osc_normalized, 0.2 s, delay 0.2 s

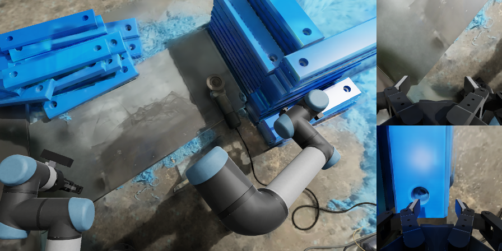R 229 -608 150, 0 0 -100, -100 -8 0, 56. L 318 279 306, -2 1 -100, -67 -74 1, 85. Camera 66 -71 1209, 30 -13 -94, -39 -92 0

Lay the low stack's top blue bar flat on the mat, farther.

[0.000, 0.000, -0.077, 0.000, 0.000, 0.000, -0.32, 0.000, 0.000, 0.000, 0.000, 0.000, 0.000, -1.00]
